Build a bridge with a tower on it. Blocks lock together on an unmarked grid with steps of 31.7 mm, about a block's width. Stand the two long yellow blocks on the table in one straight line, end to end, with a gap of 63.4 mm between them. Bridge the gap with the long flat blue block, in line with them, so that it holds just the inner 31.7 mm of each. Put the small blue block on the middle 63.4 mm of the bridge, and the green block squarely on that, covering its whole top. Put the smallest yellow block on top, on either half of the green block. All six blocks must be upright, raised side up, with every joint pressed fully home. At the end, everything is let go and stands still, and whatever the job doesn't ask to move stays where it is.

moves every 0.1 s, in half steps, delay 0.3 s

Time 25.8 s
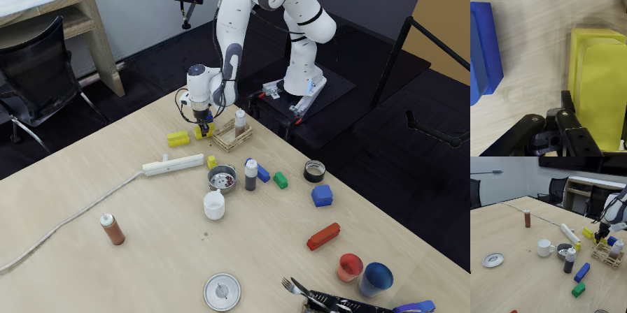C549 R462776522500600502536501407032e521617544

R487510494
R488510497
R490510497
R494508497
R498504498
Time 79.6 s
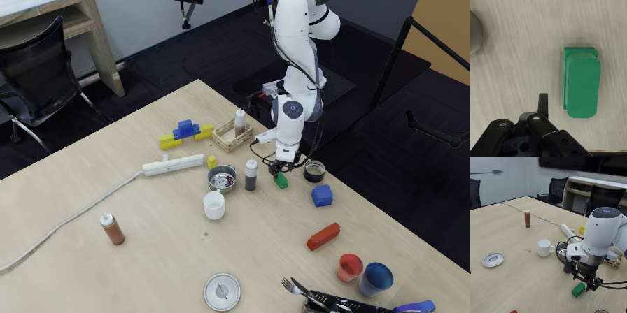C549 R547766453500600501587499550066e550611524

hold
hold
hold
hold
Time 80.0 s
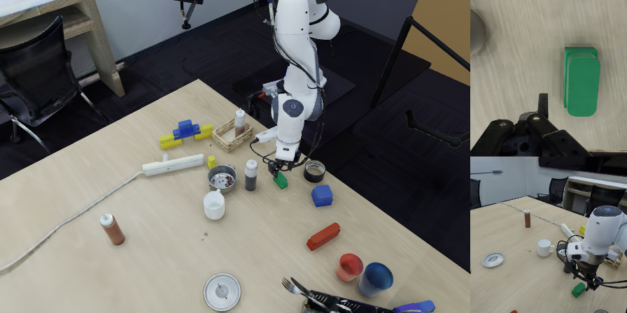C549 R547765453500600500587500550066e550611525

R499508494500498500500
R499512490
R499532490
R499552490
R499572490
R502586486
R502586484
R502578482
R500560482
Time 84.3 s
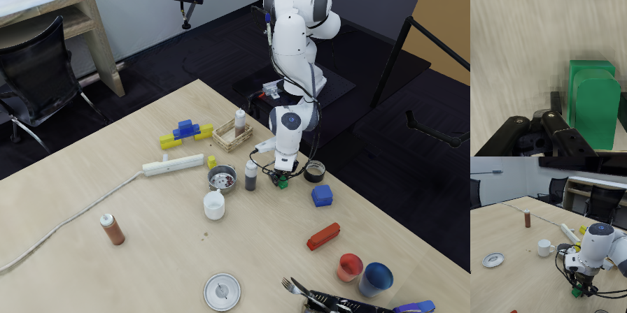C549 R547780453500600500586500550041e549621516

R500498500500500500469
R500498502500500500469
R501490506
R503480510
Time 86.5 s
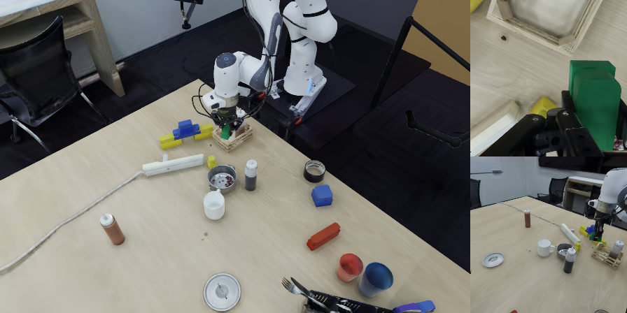C549 R488744492499600502590502456031e545596551

R332526555496574498490
R334530552496568498490
R359534533496556498490
R383536519496544498490
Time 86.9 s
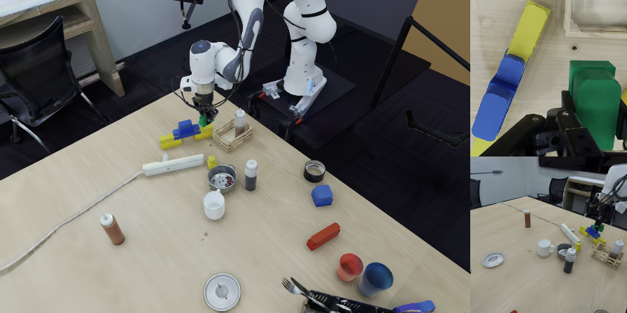C549 R465741507499600502565502424031e540598554

R421550500496528498490
R449560488496516498490
R470558482496508498490
R480552481
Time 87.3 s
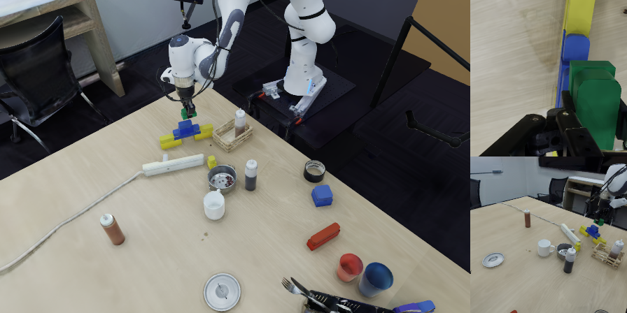C549 R447742517499600502541502409031e532603554

R478538479
R476528479
R475522477
R475520477
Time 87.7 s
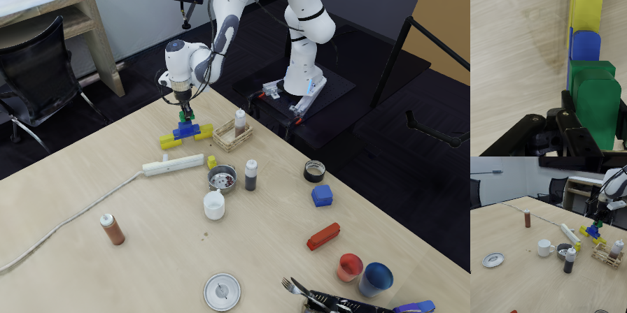C549 R446748518501600503537502407031e528606552

R475520477
R478522481
R486518486
R493512491
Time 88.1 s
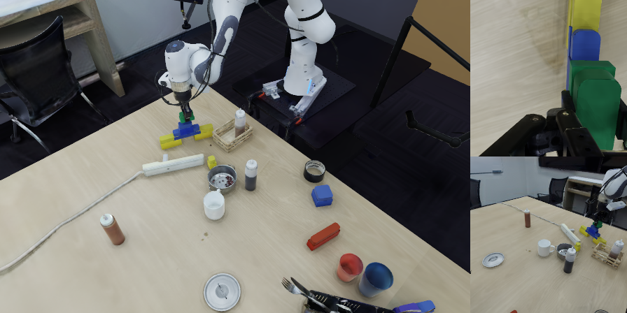C549 R445748518501600502536501407031e528607552

R497504496
hold
R502492500
R504492502
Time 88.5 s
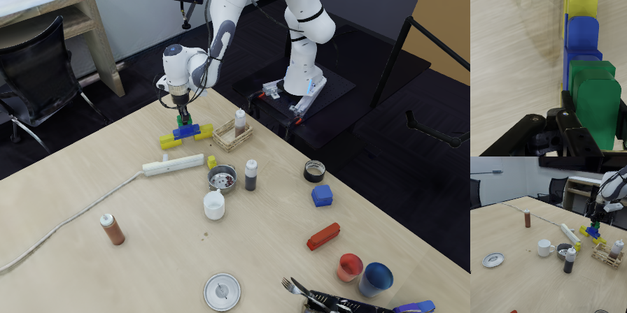C549 R443751515500600500535500407031e525610550

R506494503
R506494503
R506494503
R506494503
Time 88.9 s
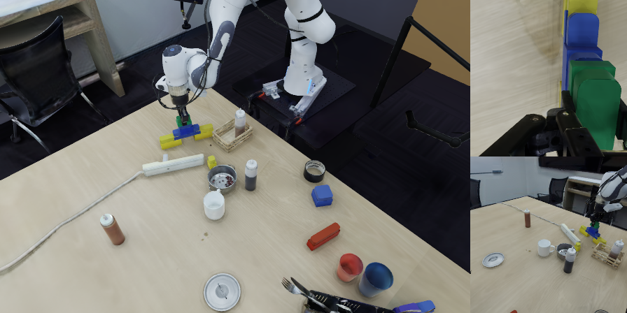C549 R442751515500600500536500407031e525610550

R506494503
R506494503
R506494503
R508494503
R508496503
R508498503
R506500503
R504500502
hold
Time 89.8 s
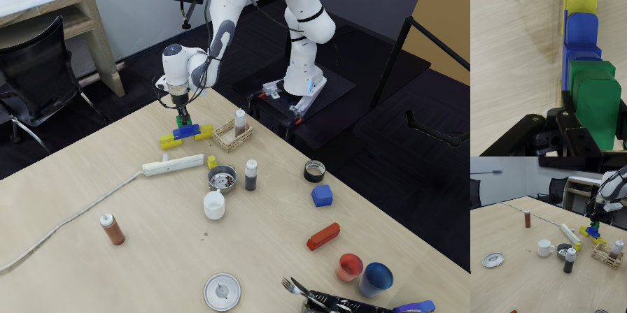C549 R442751515500600500536500407031e525610550

hold
hold
hold
R496506499
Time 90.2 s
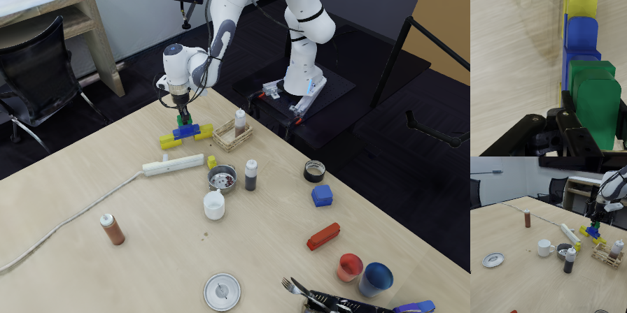C549 R443751515500600500536500407031e526609550

R494510499
R494516499
R492522499
R492522497
R490528497
R490534497
R490536497
R489538495
R487540492
R485538492
R485540492
R487544492
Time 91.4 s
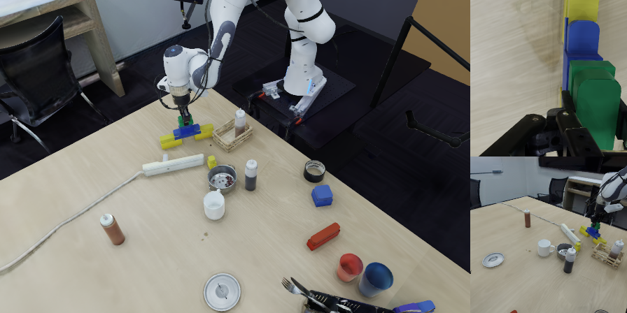C549 R444752516501600501536500407031e525610550

R487544492
R487544494
R487538494
R485534494
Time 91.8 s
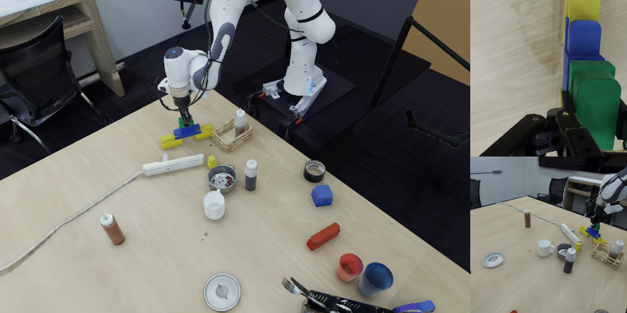C549 R444754516501600501536500407031e524611550

R485528492
R485526492
R485526492
R485526492
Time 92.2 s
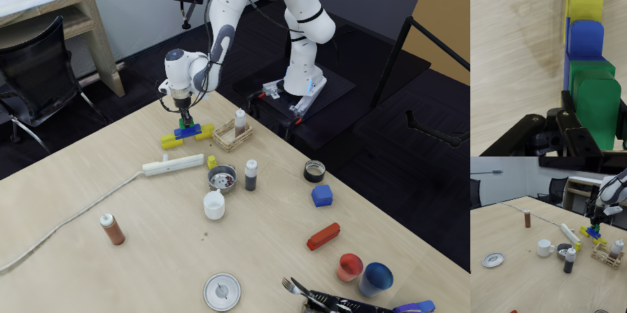C549 R445756516501600501536500407031e524612549

R485526492
R487526494
R487526494
R487514494500500500535
R487502494500500500535
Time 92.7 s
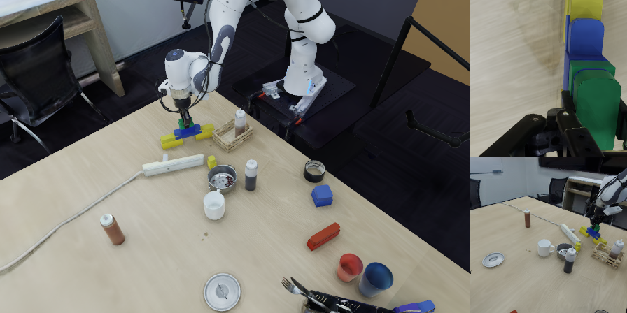C549 R444756516501600500536500407031e524612549

R489502495500500500535
R489500495500500500526
R494490497500500500513
R498480500
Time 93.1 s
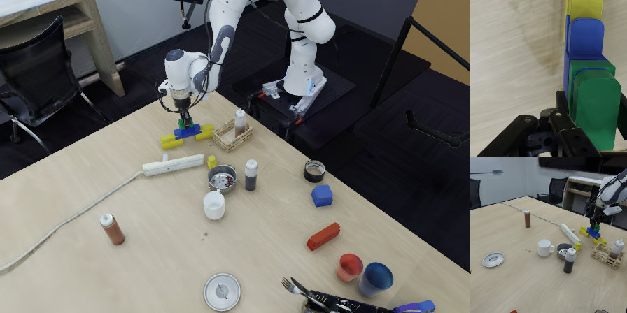C549 R444756516501600500536500407046e524612549

R498448500
R500418500
R503406490500490500500
R510404483500480500500
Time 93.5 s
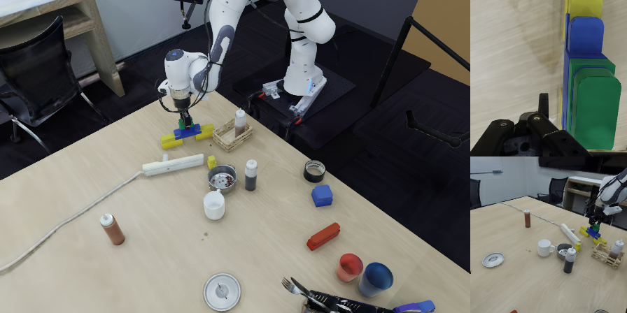C549 R444756515500600500536500407066e524611549

R531430464502452500500
R551456446504426501500
R571478432504404501500
R582488426506392501500
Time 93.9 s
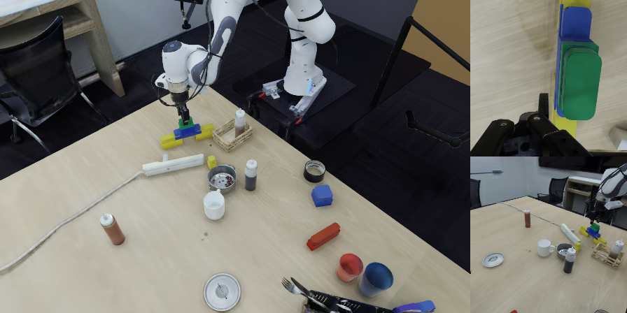C549 R443746513500600498542499409066e527608551

R581488421506386501500
R575486421506384503500
R572502422503382504500
R574518427503382504500
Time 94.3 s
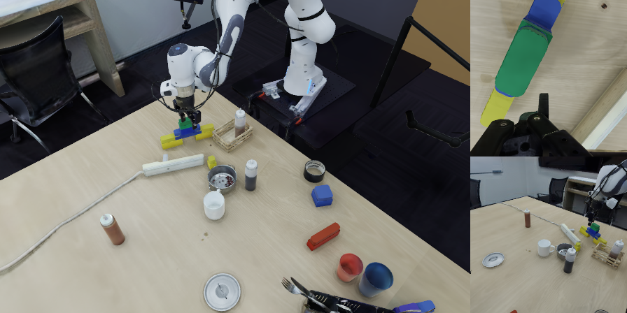C549 R452744500501600498579498439066e530606550

R569554432503388504500
R563584433503392504500
R547598446503412504500
R536598454502428502500
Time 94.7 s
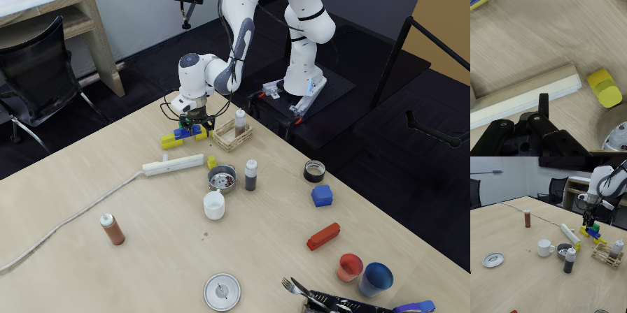C549 R464745485502600498600498496066e531606548

R518572470501454504500
R504542482501472504500
R491518489501484504500
R489502493503490504500
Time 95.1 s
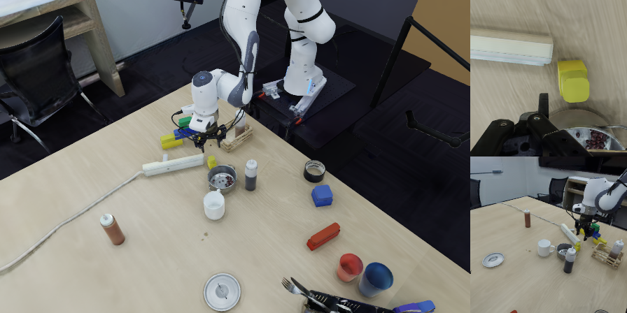C549 R474757478502600499592498539066e528611544

R487498494503494504500
R488498497503496504500
R490500497503496504500
R492500499503496504500
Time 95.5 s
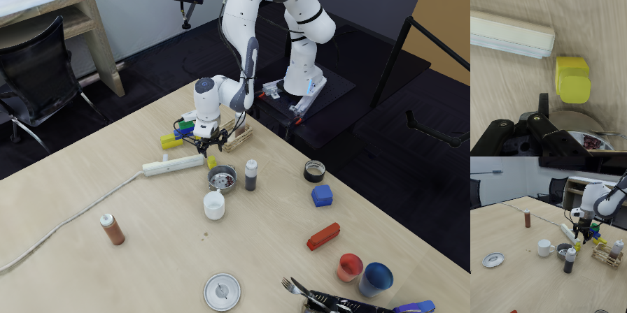C549 R475761476502600499589498546066e526614542

R494500499
R496502499
hold
hold
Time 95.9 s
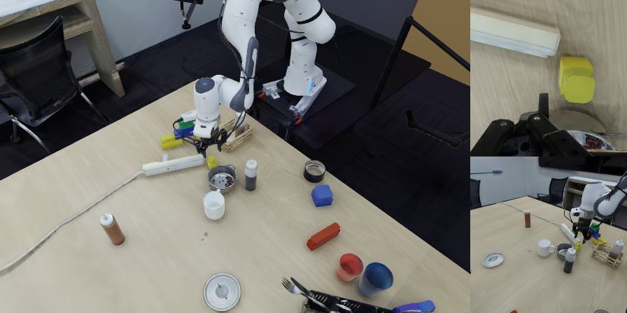C549 R475761476501600499587500549066e526614542

hold
hold
hold
hold
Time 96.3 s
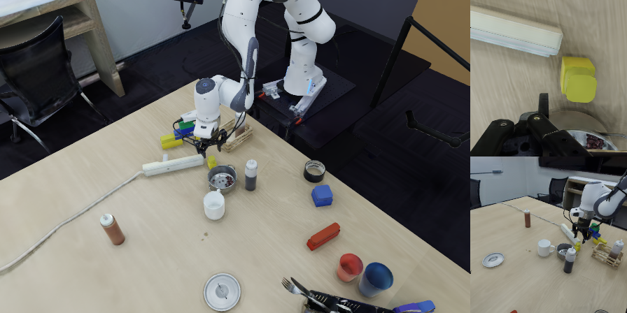C549 R474761476500600500587500549066e526614542

hold
hold
hold
R497500494500504500500
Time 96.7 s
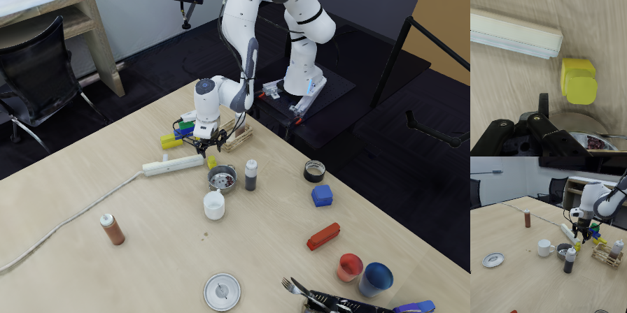C549 R474761476500600500588500548066e526614542

R493504489500508500500
R493514489500508500500
R495524491
R499536496
R499544496
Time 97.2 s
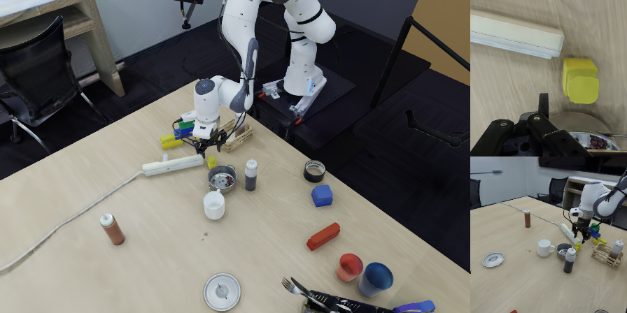C549 R474761475500600501589500546066e525615541

R497548496
R495548493
R495548493
R495546491
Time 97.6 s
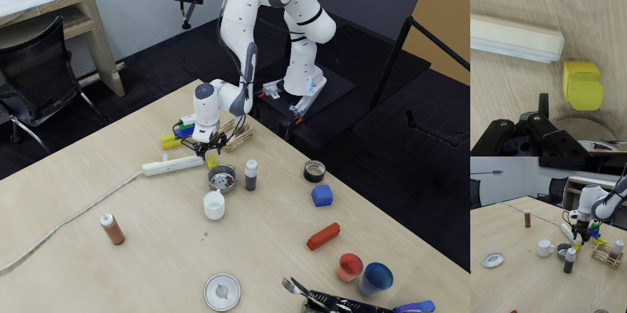C549 R474766475501600502589499545066e524618539

R497542494
R497536494
R499528496
R499520496
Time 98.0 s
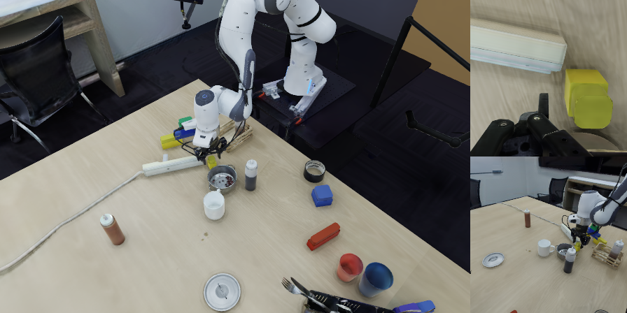C549 R474772476501600502589498545066e522622537

R499512496
R499506496
R499502496
R499500496
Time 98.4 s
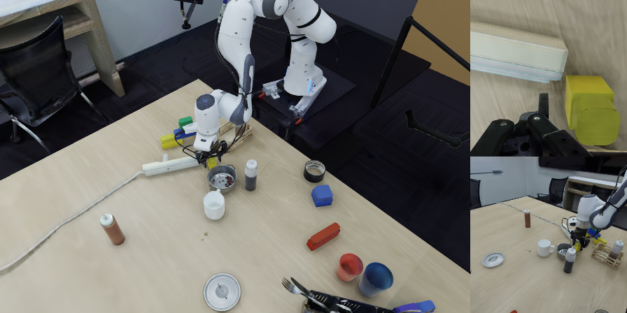C549 R474777476501600502589498545066e521625536

R499500496
R499500496
hold
hold
hold
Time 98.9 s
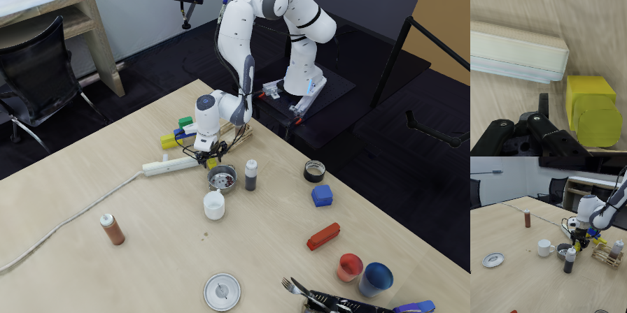C549 R474777475501600501589499545066e520625536

R504500502
R503500504
R501498504
R501498504
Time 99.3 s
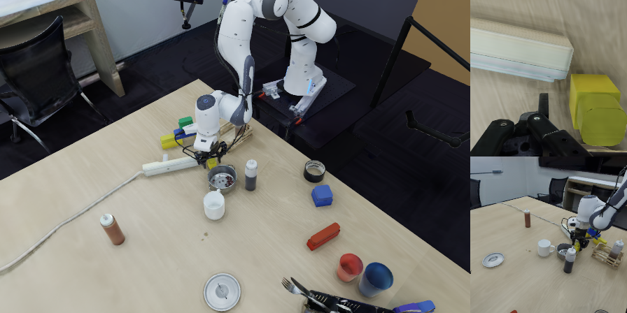C549 R474778475500600500590500545066e520626536

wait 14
R500496500500500500460
R502498500500500500460
R502498500500500500460
R502500502500500500460
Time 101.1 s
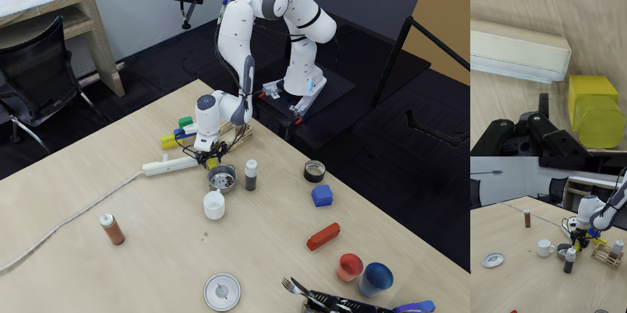C549 R474778475500600500590500545065e520626536

R500500500500500500468
R500500500500500500469
R500500500500500500469
R500498500500500500469
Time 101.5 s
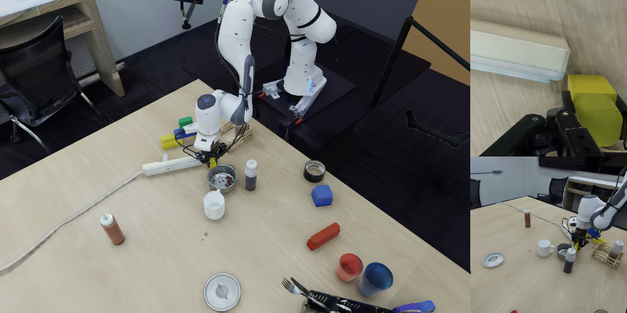C549 R474777475500600500590500545031e520625536

R502490502
R505482505
R505442505
R505406505
R500362512500510498490
R499330520501518496490
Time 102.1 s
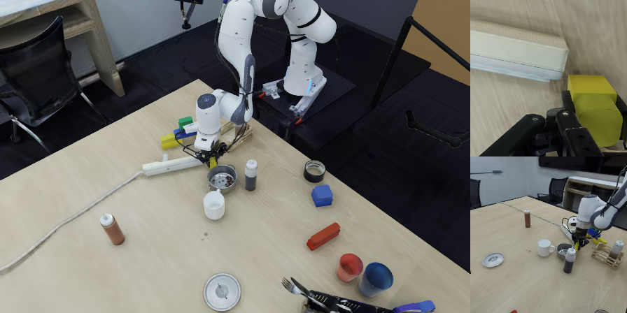C549 R474776476500600500589500545031e521623537

R485328542501546496490
R470338561499570494490
R454380577499594494490
R439420585497608496490
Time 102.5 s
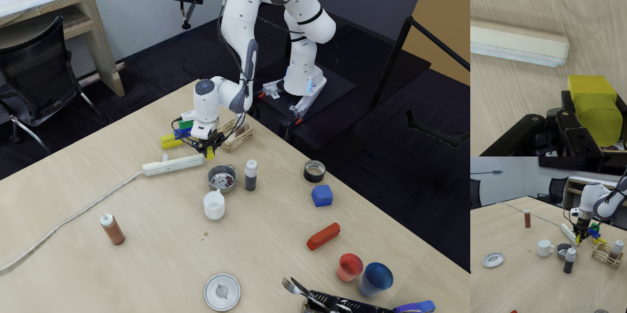C549 R471758477498600501592502540031e527614542

R430462588497616496490
R427490585497618496490
R427504583497618494490
R425506579495620493490
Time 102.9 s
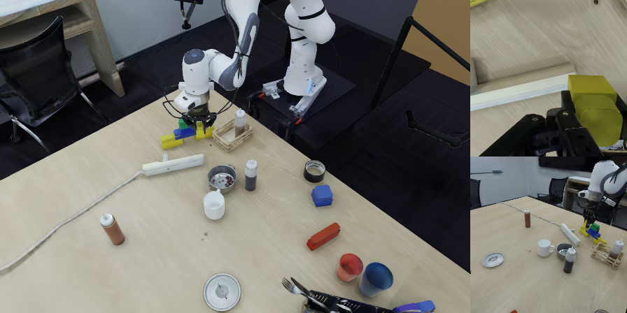C549 R462738489497600501600503494031e534603551

R425506567495614495490
R420504556495606495490
R431510536497584496490
R439518519497566496490
